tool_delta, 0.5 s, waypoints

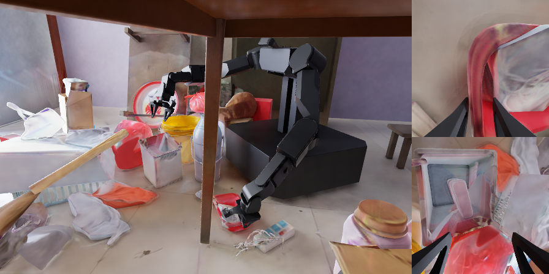R -256 380 1346, -27 90 -33, -71 -43 -57, 77. L 157 691 863, -9 97 24, -29 -26 92, 29. Camera 731, 0 34 94, 100 0 0

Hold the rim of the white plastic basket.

R500500500500500500501 L498497493500500499502
